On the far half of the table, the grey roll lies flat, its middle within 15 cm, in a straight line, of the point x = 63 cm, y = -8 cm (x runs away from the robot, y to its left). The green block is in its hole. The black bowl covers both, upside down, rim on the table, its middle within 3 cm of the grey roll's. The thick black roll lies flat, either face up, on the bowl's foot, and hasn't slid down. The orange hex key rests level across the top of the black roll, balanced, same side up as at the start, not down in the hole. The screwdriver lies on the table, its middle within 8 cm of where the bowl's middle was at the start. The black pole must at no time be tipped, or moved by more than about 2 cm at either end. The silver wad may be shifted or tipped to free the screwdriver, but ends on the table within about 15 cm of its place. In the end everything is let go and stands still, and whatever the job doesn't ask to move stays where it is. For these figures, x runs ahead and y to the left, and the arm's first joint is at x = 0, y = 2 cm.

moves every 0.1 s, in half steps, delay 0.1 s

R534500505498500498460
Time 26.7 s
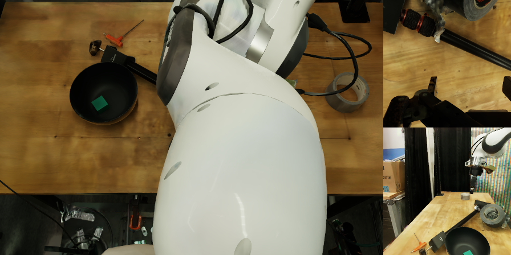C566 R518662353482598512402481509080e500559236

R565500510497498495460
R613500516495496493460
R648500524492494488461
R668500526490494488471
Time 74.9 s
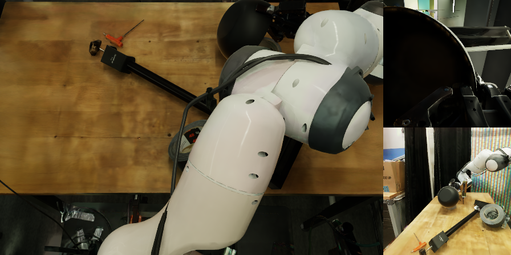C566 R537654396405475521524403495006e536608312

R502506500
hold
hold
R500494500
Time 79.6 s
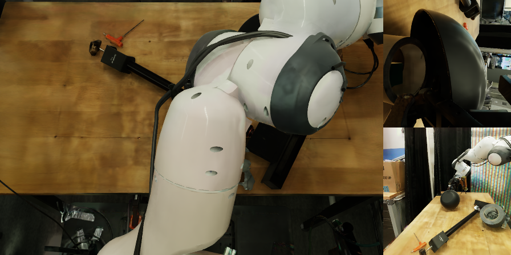C566 R544672396412544520457410511076e522596313

R554546479497496475500
R553546481499494484500
R545550483501494496500
R540560486501492504500
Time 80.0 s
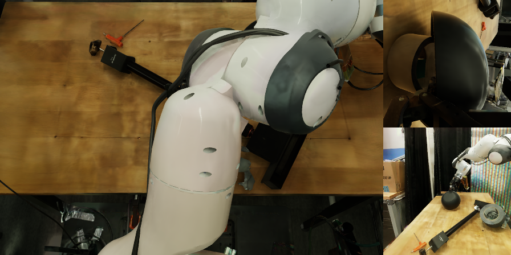C566 R551675393418553520449415513080e521595312

R530568492502492509500
R523570499505490513500
R514562503506490518500
R511554506506490518500
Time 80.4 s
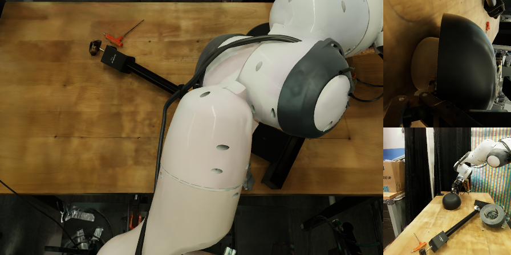C566 R555683391416549521452413513080e526599313

R515538507505490513500
R519524506505490507500
R533514501503490503500
R546508498504490501500
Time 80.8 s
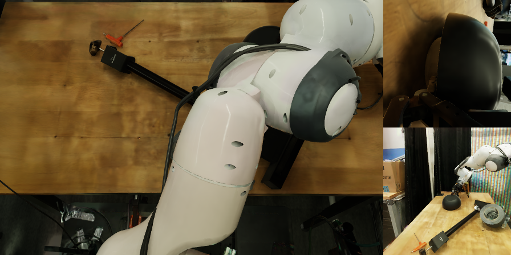C566 R556688391413544522458410512080e531605314

R560508495503490503500
R570510490502490502500
R566492488500490502500
R559472490499490504500
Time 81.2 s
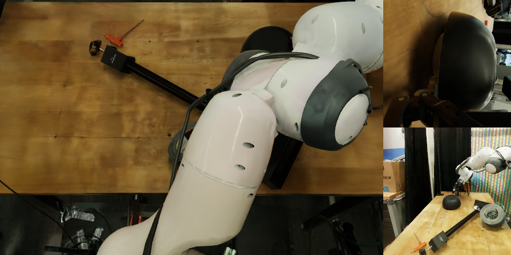C566 R566686389413544523457410510080e537608312

R524434483493492492500
R495404476488494481500
R458412458477498464500
R427422441470502450500
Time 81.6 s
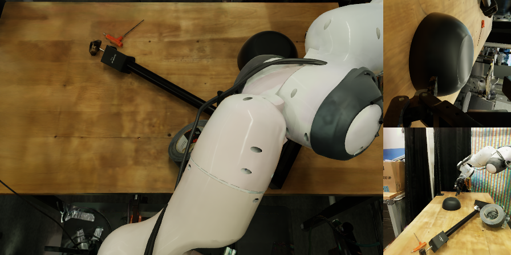C566 R570675387416550520452413513080e534603309

R409444429470508442500
R395460420470510440500
R388476410472512441500
R388486404471512443500
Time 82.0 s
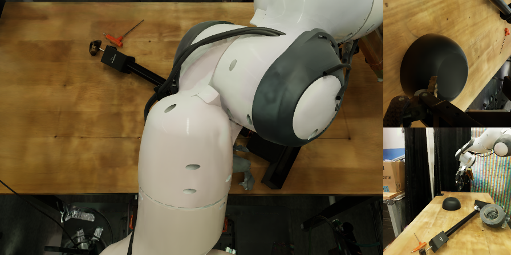C566 R562667380435574514430434526080e515583303

R388492402473512443471
R394490405477510446471e513388239
R418490435488506463474e554424280
R420478444495506466483
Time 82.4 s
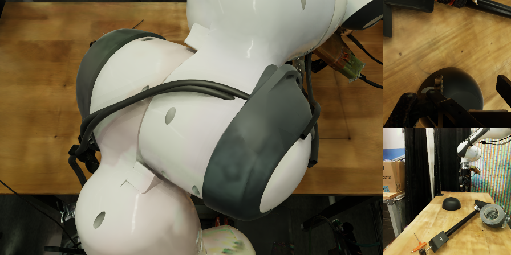C566 R548668365463593499415466541063e500565280

R450468465503506476493
R444468455499508467500
R436470447495510458500
R426472437489510445500
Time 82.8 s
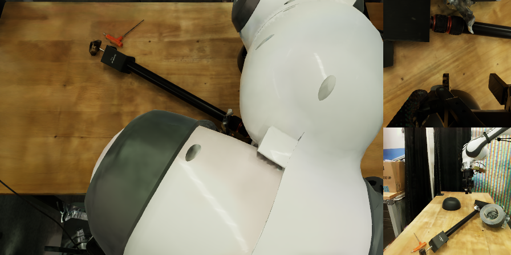C566 R537668356478597492412483545051e510560257

R422474434487512438500
R427478429483512435500
R433482420480514432500
R440482417476514431500
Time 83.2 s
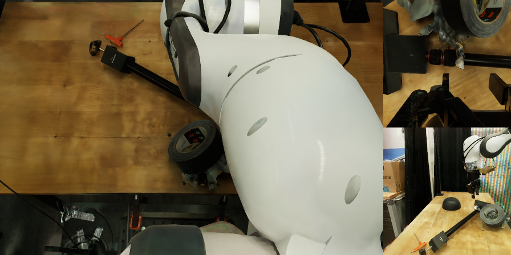C566 R520667344505598483413513548052e513560242

R444482420476516431500
R445480423474514431500
R449480434477514434500
R452482447479512438500
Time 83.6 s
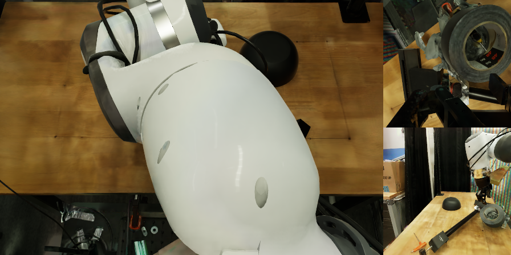C566 R504667327536587467427548549052e507559242

R476484476485508454500
R498484502490506471500
R513482517494504482500
R519476525496504489500
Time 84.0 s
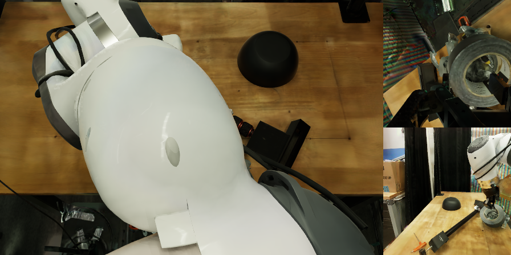C566 R499668321548579461437562547052e503558246

R519474527498504491500
R516474528498502491500
R513480527500502492500
R508486522
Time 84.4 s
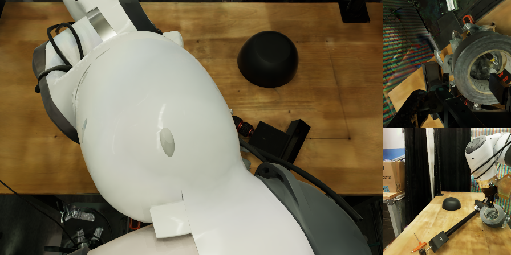C566 R501666322549577460439563547052e502558247

R503494513
R501498506
hold
hold
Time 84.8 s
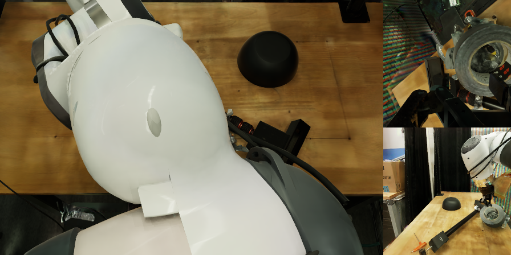C566 R502665325551576460440565547052e501558250

hold
R501500496
R501500496
R501500496
R501500496
R501500496
R501500496
R501500496
R499500496
R499500496
R501502496
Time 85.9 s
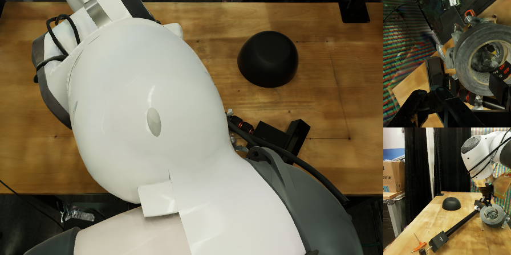C566 R502664325551576460440565547052e501558250

hold
hold
hold
hold
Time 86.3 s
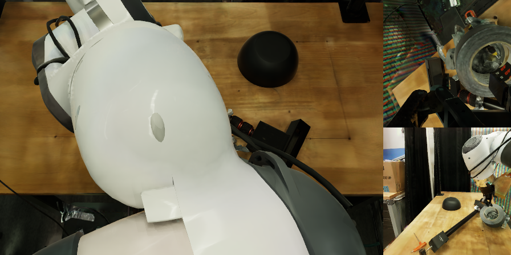C566 R502664324551576460440565547052e501558249

hold
R512522490500504502500
R527544477500508502500
R535558471502508502500
R537566471502506502500
R532560474
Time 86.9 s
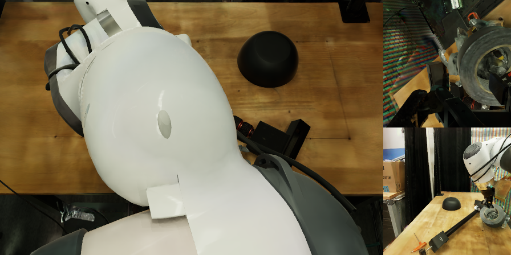C566 R506669320550575457442566548052e502558249

R527556477
R522546482
R519540488
R511526494505500503500
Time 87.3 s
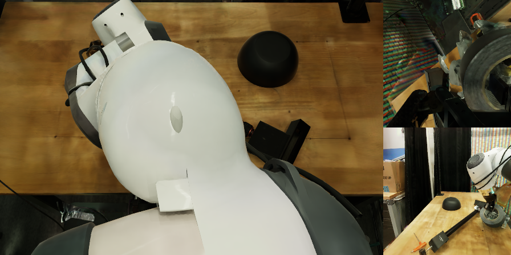C566 R511678316550575456443566548052e502558249

R504516499505500503500
R499508504505500503500
R499506506
R498506508503500503460
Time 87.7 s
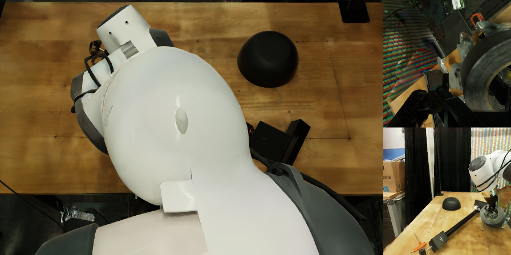C566 R511679315550575457443566549052e503558248

R499506506503500503460
R501504504503500503460
R502504502502500502460
R502500500502500500469
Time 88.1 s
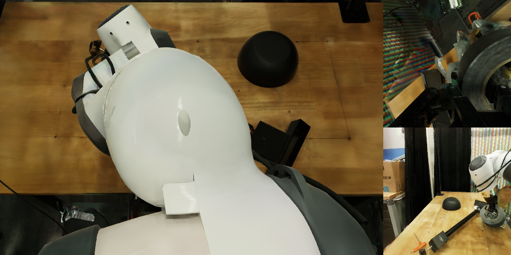C566 R511679316549576458442565550030e503558248

R502500500500500500470
R502500500500500500470
R502500500500500500470
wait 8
R495484505
R490468510
R487448514
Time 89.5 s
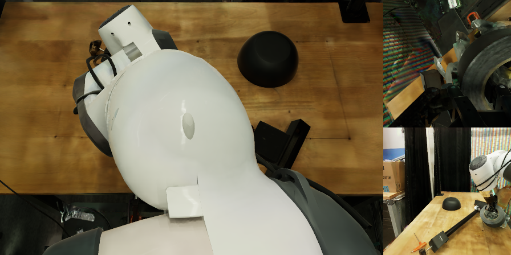C566 R511680316549577458442564550029e503558247

R482428519
R478400524
R476384526500498502490
R503400552505498513490
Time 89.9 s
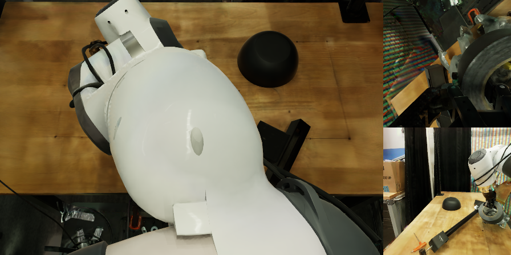C566 R511673319549577460443563552029e505558245

R531422574513498523490
R567452596521498533490
R594476616526498538490
R606492627530496541490
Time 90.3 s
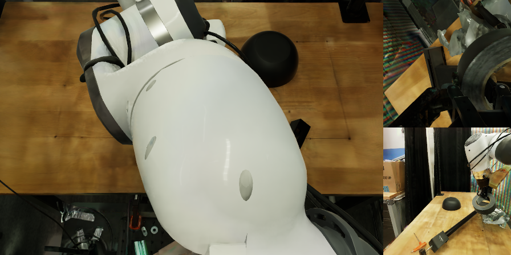C566 R517664330540586468436552557029e508559242

R607498631530494539490
R603502637529494535490
R596506642526496532490e468492601
R595510649522496529490e454494635
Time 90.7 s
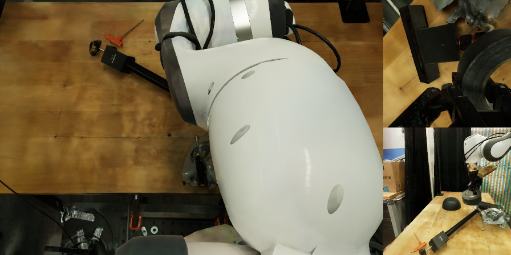C566 R537665348519597487427523564029e511560245

R597514656521496527490
R604518664519496525490
R609522667520496523490
R601520657517496516490
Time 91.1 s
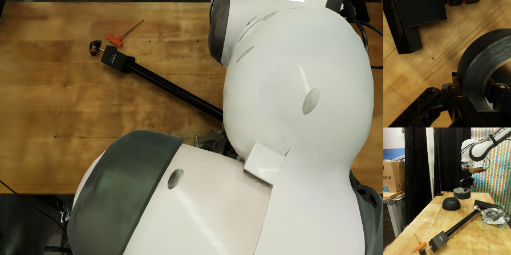C566 R552667365501600500425501566029e506560261

R591520647516496512490
R556516612509494506490
R523512583505494503490
R496506558502492502490
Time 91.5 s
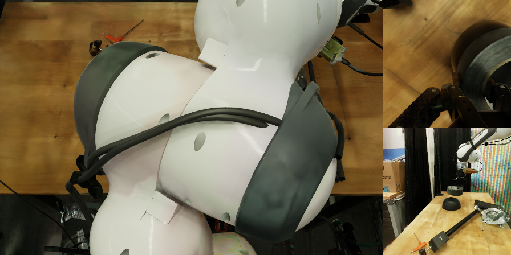C566 R565669377498600506426494567029e502564279

R478498544501494504490
R475492538503494507490
R474492533503494507490
R480494526501496506490
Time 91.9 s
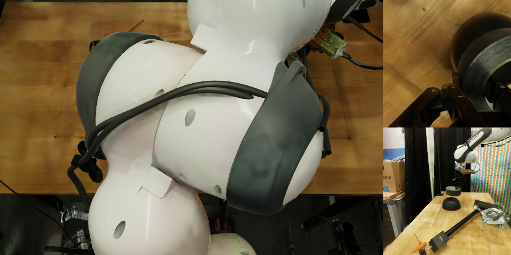C566 R565670382498600507424494565029e501566284

R488500518
R496504509
R500504502
R502504498
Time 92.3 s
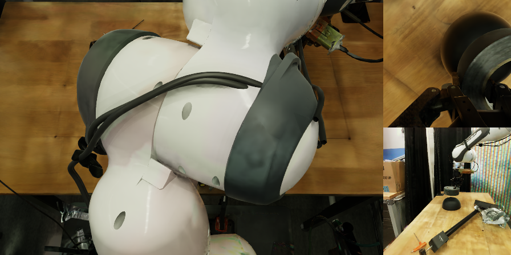C566 R563669384496600507424493564029e500566285

hold
hold
R498496498
R497496497
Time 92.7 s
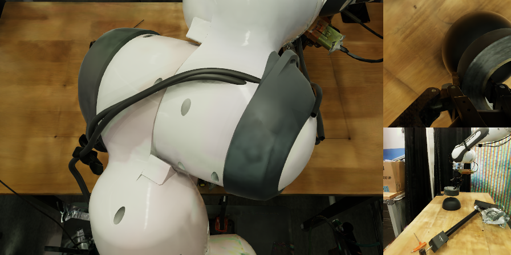C566 R564670384496600506424493565029e500567286

R497498497
R497498497
R497498497
R497498497
R497498497
R497498497
R497498497
R497498497
R497498497
R497498497
R497500497
hold
R498502498
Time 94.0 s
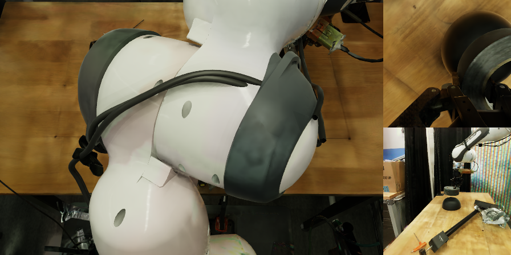C566 R564669384496600506424493564029e500567286

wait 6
R502520498
R503540497500500502490
R502554498
R505560505
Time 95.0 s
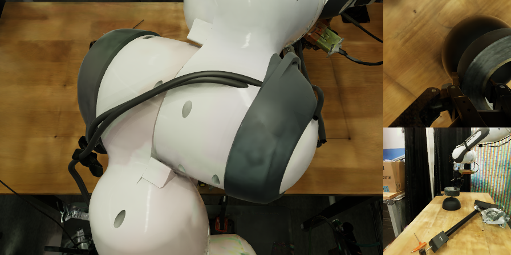C566 R562672382494600505424492565029e500567286

R510560512
R515556516
R517550518
R517544518
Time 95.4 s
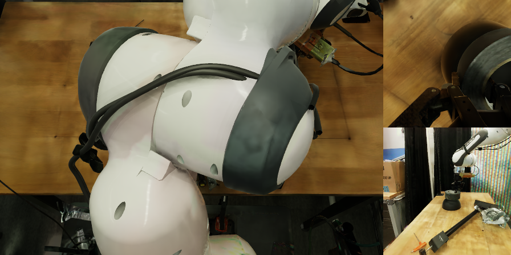C566 R561678381493600505424492565029e500568287

R519534516
R519526516
R519520514
R517516514
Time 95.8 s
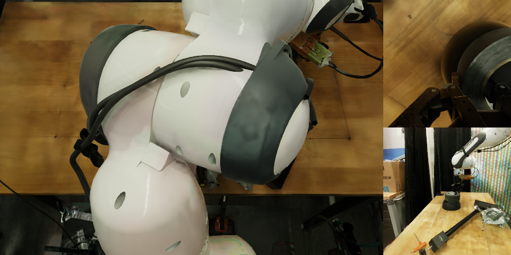C566 R561681382493600504424492565029e500569289

R517514514505500497516
R517514514505500497516
R514514511502500498516
R511512506500500498510
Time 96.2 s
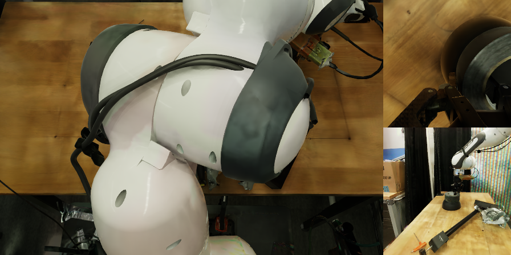C566 R562681383494600507424491565039e500569290

R507496504
R503478503
R502442502
R500410498
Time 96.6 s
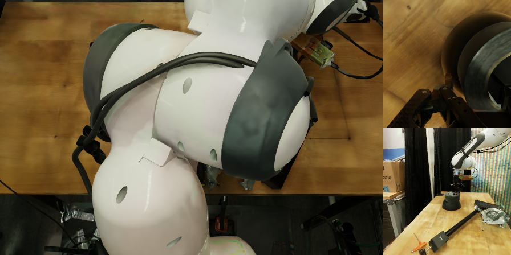C566 R563681384495600508424491564045e500569290

R473402472494492499500
R444402445492486498500
R401430411491476496500
R366460383491468496500
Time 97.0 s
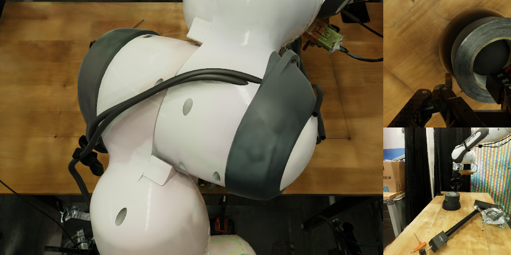C566 R562669385498600508420494559045e501566283

R344484362491462496500
R335494356493458496500
R332498357497456497500
R336498360499456496500
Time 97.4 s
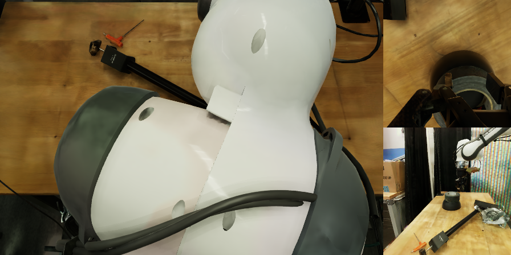C566 R543666370502600501409501542045e504560263

R341516363499456494469
R350532363500454492469
R366566373498454491472
R380590382498456489482e520516416
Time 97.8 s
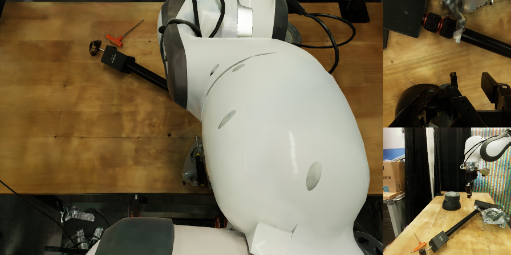C566 R518670352506600499401506515024e510559242

R402596403500462490490e511510449
R421594420500468490500
R455562445502480492500
R481532467501490494500
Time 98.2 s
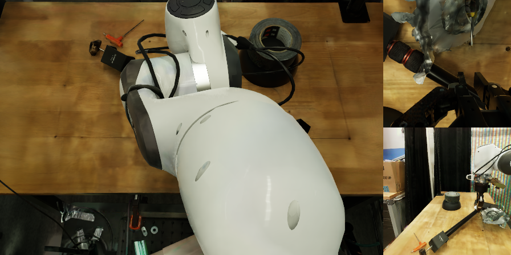C566 R504684340509600499400509497014e510560236

R496508483
R500500490
R502498490
R502498490
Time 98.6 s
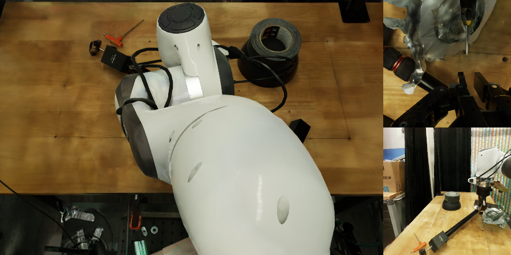C566 R503685339510600500401510495014e510560236

R498498489
R496500489
R496500491
R499500496
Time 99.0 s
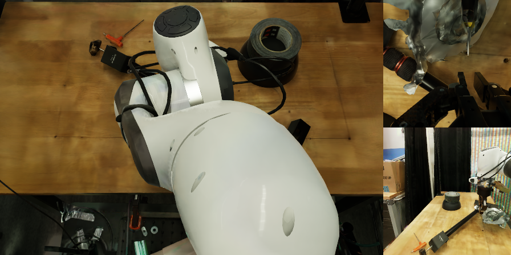C566 R503685338511599501401511495014e511561234

hold
hold
hold
hold
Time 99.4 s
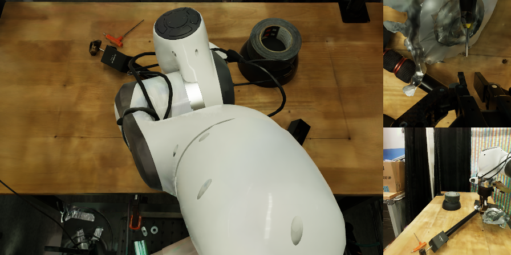C566 R503685338511599501401511495014e511561234

hold
R502524500
R500548502498498500500
R499566504
R499576506
R502574509
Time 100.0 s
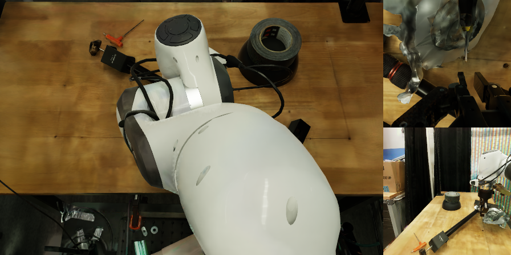C566 R503691337510600500401510495014e510560238

R504570509
R505556505
R504546499
R506532493
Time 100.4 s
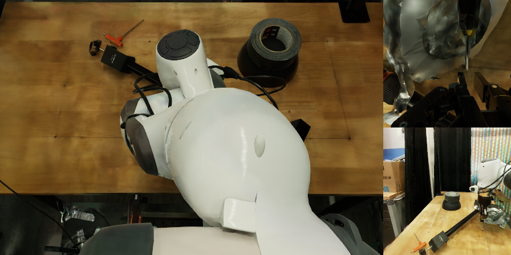C566 R503698337510599500401510495014e508559245

R504520489
R504512493
R505508497
R504506499
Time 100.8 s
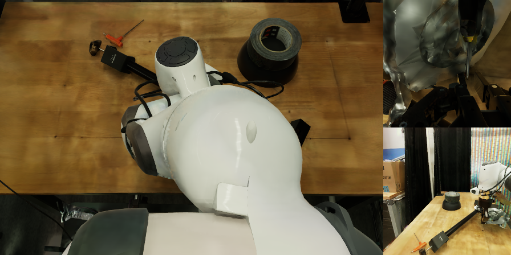C566 R503700335511599499401511494014e507559246

R504506499
R504506501504500501485
R504506501504500501485
R506504499502500500488
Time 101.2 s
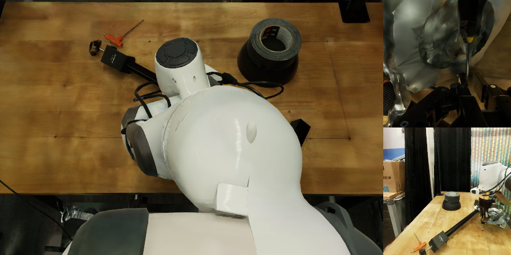C566 R503701335511599500401511494008e507559246

R504502501502500500495
R504502501500500500495
R502502500500498500495
hold
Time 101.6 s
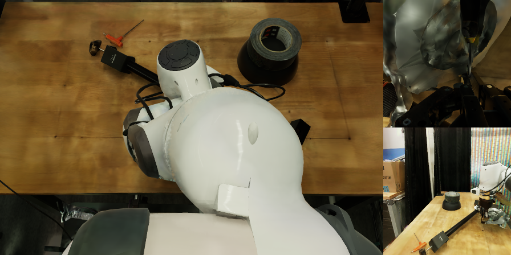C566 R503701335511599501401511494004e507559246

hold
hold
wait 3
R500494500
R500488500
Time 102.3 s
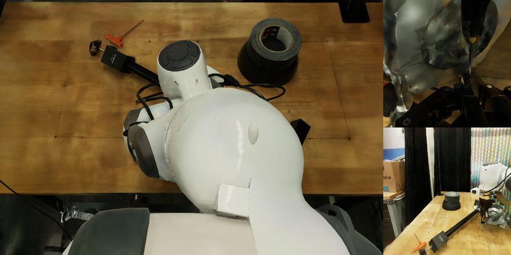C566 R503701335511599501401511494004e507559246

R500474500
R500460500
R500438500
R500418500
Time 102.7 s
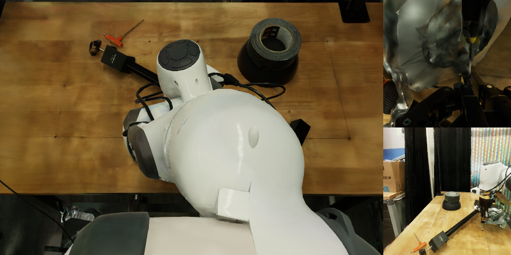C566 R503700335511599501401511493004e507559245

R500400502
R500392502
R498414500
R497440495
